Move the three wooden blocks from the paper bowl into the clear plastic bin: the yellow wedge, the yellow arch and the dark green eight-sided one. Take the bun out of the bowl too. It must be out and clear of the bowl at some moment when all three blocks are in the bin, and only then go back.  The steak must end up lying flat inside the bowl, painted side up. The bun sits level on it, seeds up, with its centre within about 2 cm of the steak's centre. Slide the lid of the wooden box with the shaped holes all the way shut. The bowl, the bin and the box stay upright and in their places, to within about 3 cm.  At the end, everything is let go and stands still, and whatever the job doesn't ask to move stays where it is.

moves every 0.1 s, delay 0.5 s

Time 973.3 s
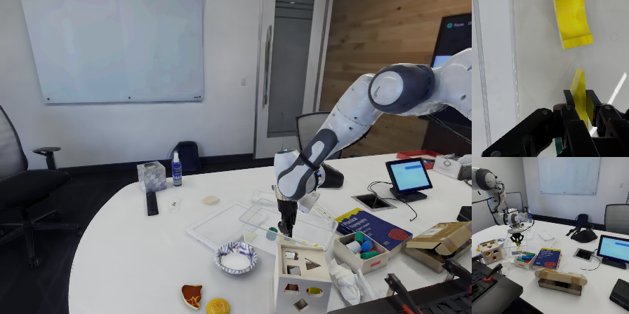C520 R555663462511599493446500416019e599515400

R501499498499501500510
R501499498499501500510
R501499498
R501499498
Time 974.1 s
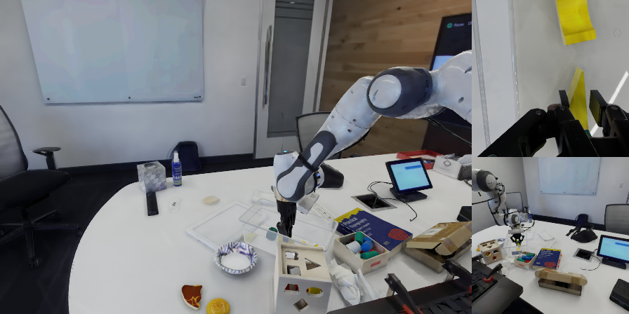C520 R555664463511599493446500416028e599516401

R501499499
hold
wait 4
R502489496
R504478492
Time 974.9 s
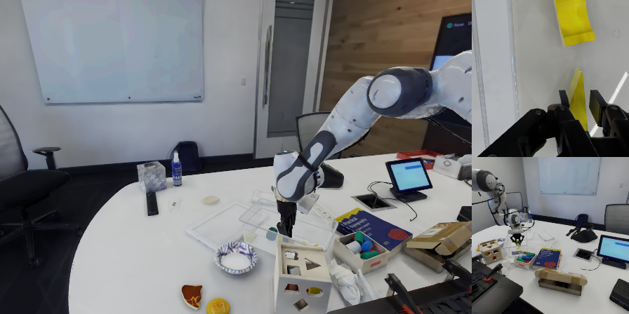C520 R555664463511599492445500416028e599516401

R502458491
R499440489500501500500
R488427482500503501500
R479422475500506501500
R473435467500507501540
R471451463501508500540
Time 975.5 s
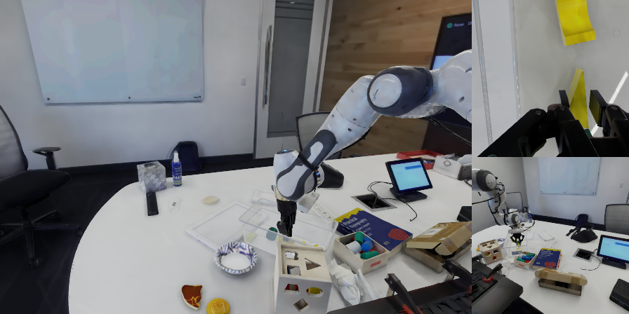C520 R555661463511599493445500416028e599513400

R471465461501509500537
R481479469500507500529
R480486470500507500520
R478489470501508500511
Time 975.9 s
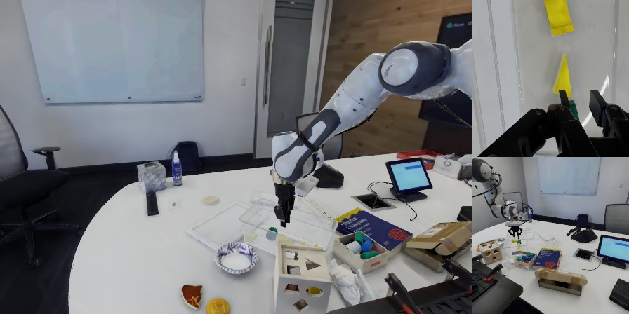C520 R549642461509599493442499419031e600502395

R472490467501510500500
R477491471501508500500
R475493470501508501500
R474495470502509501500
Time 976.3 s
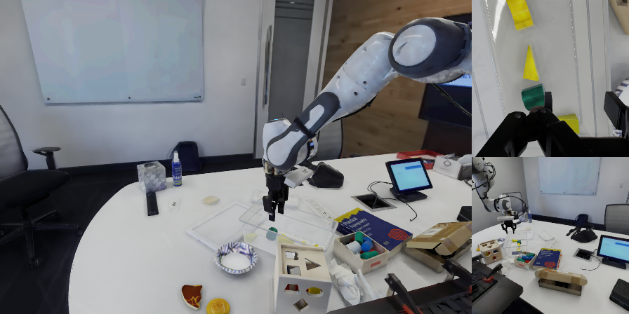C520 R539634453508599493436499423067e597495389

R471496468502510501500
R476497474502508501500
R474500474503508502500
R472502475503509502500
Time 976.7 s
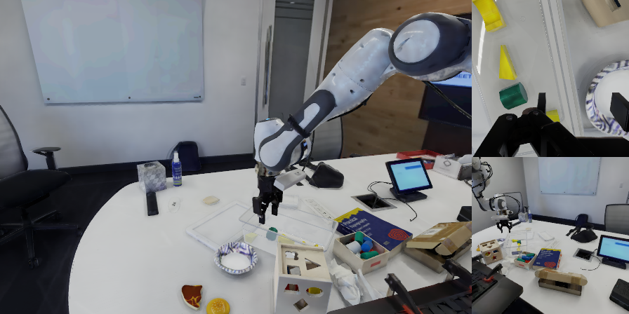C520 R530632445507599492430499429069e594494386

R468505473503510502500
R473506479503507502500
R471510479503508502500
R468514480504509503500
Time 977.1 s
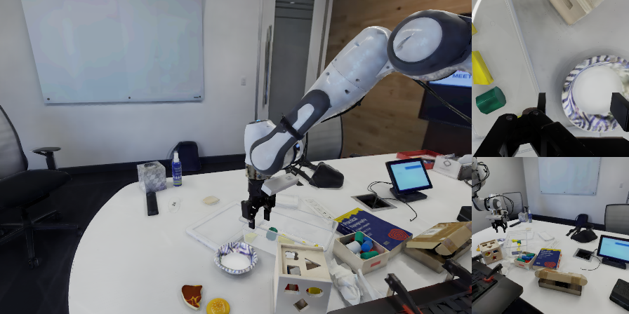C520 R522632437507599492424500435069e590493383

R464517479504510503500
R470516485504507503500
R468518485504507502500
R466520485504508502500
